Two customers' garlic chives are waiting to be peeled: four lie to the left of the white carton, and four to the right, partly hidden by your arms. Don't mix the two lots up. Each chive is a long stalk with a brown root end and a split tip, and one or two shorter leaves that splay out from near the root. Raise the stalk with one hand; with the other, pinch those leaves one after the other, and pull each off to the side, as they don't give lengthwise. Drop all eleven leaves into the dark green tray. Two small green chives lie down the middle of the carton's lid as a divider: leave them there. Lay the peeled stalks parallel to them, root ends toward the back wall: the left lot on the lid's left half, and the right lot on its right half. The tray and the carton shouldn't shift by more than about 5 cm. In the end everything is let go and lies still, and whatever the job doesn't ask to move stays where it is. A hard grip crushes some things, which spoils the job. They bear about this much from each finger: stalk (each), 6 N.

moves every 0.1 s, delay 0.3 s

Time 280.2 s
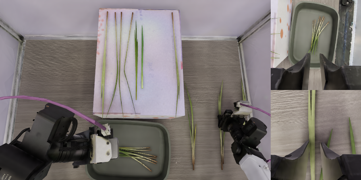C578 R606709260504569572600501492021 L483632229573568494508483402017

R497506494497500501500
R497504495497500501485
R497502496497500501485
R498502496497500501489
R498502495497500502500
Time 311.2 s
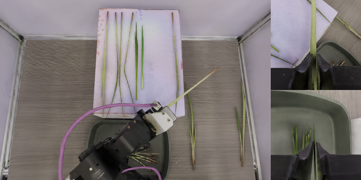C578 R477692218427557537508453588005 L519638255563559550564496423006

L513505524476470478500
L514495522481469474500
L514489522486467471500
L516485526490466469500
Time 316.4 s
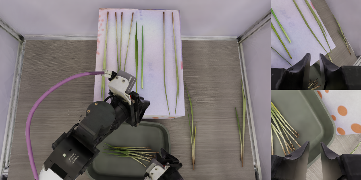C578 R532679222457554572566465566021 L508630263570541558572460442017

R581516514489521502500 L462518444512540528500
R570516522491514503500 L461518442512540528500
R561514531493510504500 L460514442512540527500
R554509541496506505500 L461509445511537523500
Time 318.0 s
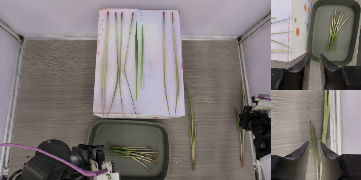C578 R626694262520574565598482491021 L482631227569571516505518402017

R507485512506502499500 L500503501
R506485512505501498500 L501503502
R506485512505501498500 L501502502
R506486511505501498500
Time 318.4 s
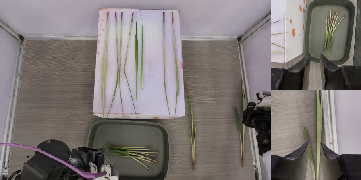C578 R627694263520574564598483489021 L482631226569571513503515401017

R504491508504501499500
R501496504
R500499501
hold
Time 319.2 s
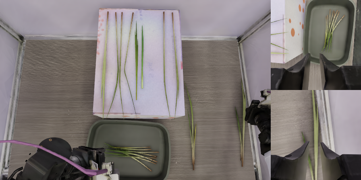C578 R629690266522570568597482487021 L482632226569571513503515401017

R503533496
R500531494498498501500
R499526495
R498525495499497500500
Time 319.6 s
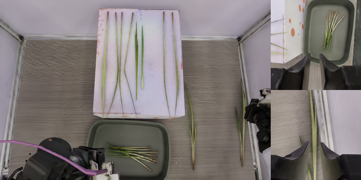C578 R631696267523569568597482485021 L482632226569571513503515401017

R497527493498497501500
R496525492497497501500
R496522493498497501500
R496521493498497501500
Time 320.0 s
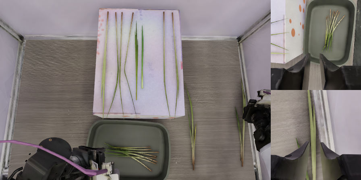C578 R633701268524569569597481485021 L482631226569571513503515401017

R495521492498497501500
R495522491497497502500
R494519491497497502500
R494516491497497502500
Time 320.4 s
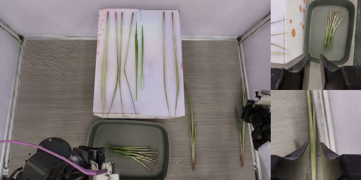C578 R633703268524568569597481485021 L482631226569571513503515401017

R493514491497497502500
R492513491497497502500
R492514491497497502500
R492514491497497502500
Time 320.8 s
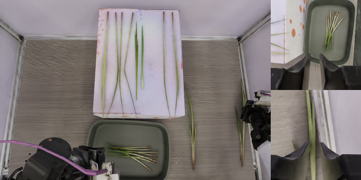C578 R634705268524568569597481485021 L482631226569571513503515401017

R493512492497498502500
R496508494
R498503498
hold
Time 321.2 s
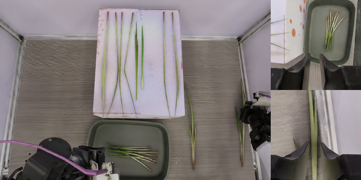C578 R633707267522570568597482487021 L482631226569571514504516401017

hold
hold
hold
R500500499500500500485 L500500500500500500535
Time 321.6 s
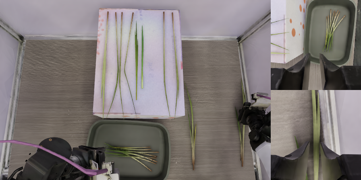C578 R632708266521570568598482488021 L482632226569571514504515401017

R500500499500500500485 L500500499500500500535
R500500500500500500490 L500500500500500500525
hold
hold
hold
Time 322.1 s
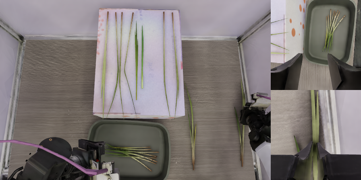C578 R632708266521570568598482488006 L482632226569571514504515401051

R500499500500500500507
R498486500
R497473500
R489449499501498499500
R482425499502497498500
R468411499507493493500
R453410497510488490500
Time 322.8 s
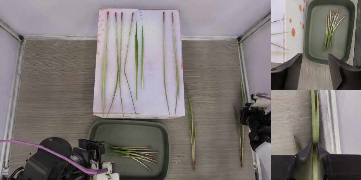C578 R631705264520572566598483488006 L482632226569571514504515401051

R439425489510485489500
R433442481508484489500
R433455476506484489500
R434456477506484489500
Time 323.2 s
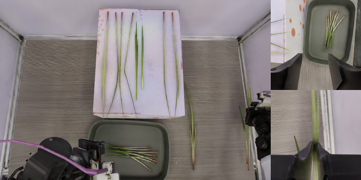C578 R617678265518560578597475498006 L482632226569571514504515401051

R437453477507484488500
R438451478508485487500
R439454477508485487500
R439456476507486487500
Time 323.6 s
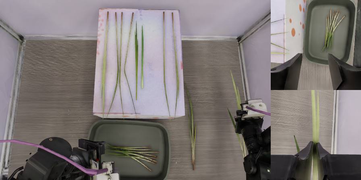C578 R594662259506550586592464514006 L482632226569571514504515401051

R440459476508486486500
R440457477511486485500
R438457477515484483500
R438458478518484483500
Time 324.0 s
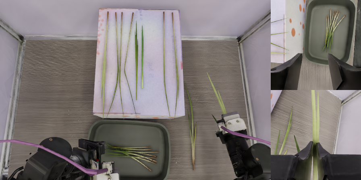C578 R574653254493544590584454529006 L482632226569571514504515401051

R438465478520482482500
R438473480522482482500
R437481482524481482500
R436487482525479482500
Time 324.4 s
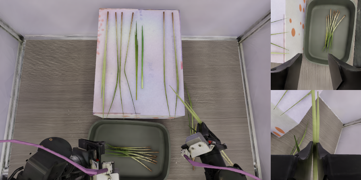C578 R546645244471534590562435544006 L482632226569571514504515401051

R433486484526478483500
R430485485526477484500
R427483484526476485500
R426482483525475486500
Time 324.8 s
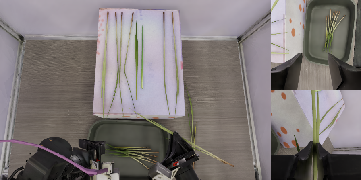C578 R523646237451525583533417545006 L482632226569571514504515401051

R432482484523477488500
R437482484521478490500
R450479486517482495500 L500502502
R459473488515486499500 L500506504
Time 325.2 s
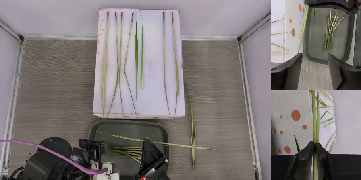C578 R502649231434523572505406534006 L482632226569571514504515401051

R474468493511491503500 L500512505
R483466496508495506500 L500518507
R490469498506498507500 L499522505
R493473499504499507500 L499518503
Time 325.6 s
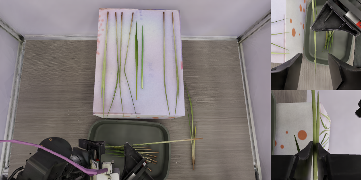C578 R492651229427523565492404525006 L482632227569571514504516401051

R494475499504499507500 L499513501502501498500
R494476499503499507500 L499508500503502498500
R495478499503500506500 L500505498503502498500
R497485499502500504500 L500504496503502498500
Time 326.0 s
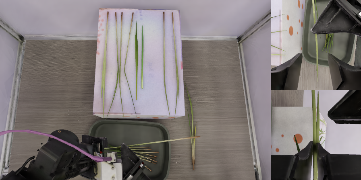C578 R491648229426520564493403522006 L482640229568573513505513401051

R499493499 L500503495503502498500
L499501495502502498500
R501502501 L500499496502502498500
R501502501 L500500497
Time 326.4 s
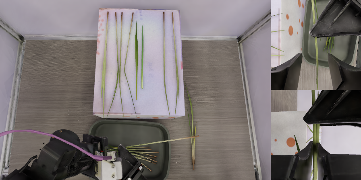C578 R489643228424515563498402520006 L482642229568572514505514401051

R501502501 L500500496
R501502500 L499501496
R501502500 L500500495
R501502500 L500499496
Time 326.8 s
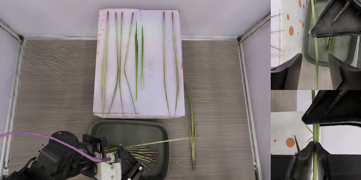C578 R489643228424515563498402520006 L482642229569571514505515401051

R501502500 L501499498
R501502500
R501502500
R501502500
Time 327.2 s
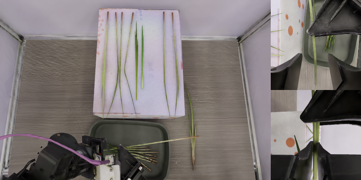C578 R489643228424515564498402520006 L482641228569571514504516401051

R501502500
R501502500 L500501500500498500460
R500502500 L500500499500496500460
R500502500 L500500499500496500465
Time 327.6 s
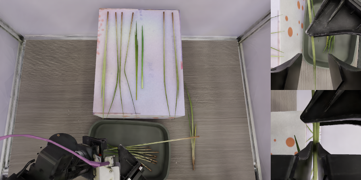C578 R489643228424515564498402520006 L482641228570570513503516401051

R500502500 L499498500500496500492
L499498501500496501500
R501502500 L499498500500497501500
R501502500 L499498501500497501500
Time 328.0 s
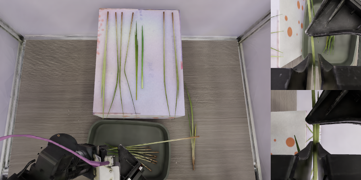C578 R489643228424515564498402520006 L482642228570570514504516401006

R500502500 L499498501500497501500
L499498501501498501507
L499498500
L499498500
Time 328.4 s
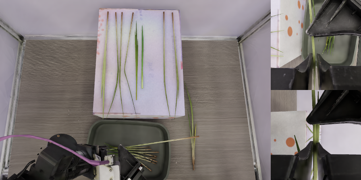C578 R489643228424515564498402520006 L482642228570570515506515401005

L499498500
L499498500
L499498501
L499498501
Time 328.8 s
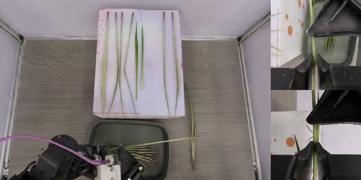C578 R489643228424515564498402520006 L482642228569571516507515401005

R501501500499500500516 L499498500
R501501500499500500516 L499498500
R501501501500500500513
hold
R500498500
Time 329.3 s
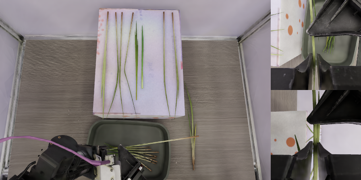C578 R489644228425516564497402520020 L481642228569571517508516402005

R500498501 L501501501
R500498500 L501501501
R504496488
R507494475 L502502500
R513495468504498501500 L503502500495500499500
R518500468508496499500 L503503500492500499500
R521509484511496497500 L504503499487499498500
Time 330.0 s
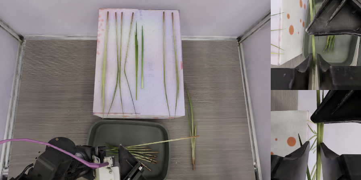C578 R489643226424515564497402520021 L481641228569570517508517402005

R518512497514494497500 L504503496483498498500
R514510502515491498500 L504503493477496497500
R512506503514488500500 L505503491473496497500
R511500498514486502500 L504503490471495497500
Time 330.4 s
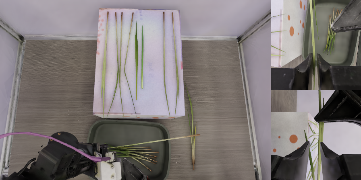C578 R494645218421512560494401512021 L483641229569571514508511401005

R508497493514484503500 L504503488470496497500
R507500490516483504500 L504503486472496496500
R506503489518483504500 L503502485473496496500
R505504487521484504500 L503501484476497497500
